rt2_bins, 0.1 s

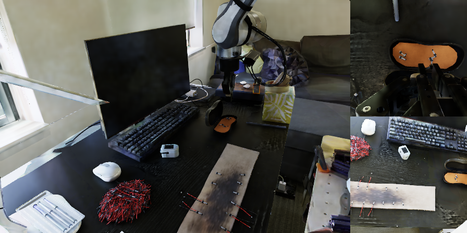R 476 -257 130, -5 -1 -100, -14 99 0, 15. Camera 158 611 497, 50 -75 -44, -84 -54 -5

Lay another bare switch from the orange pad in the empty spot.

0 128 128 128 128 128 128 255
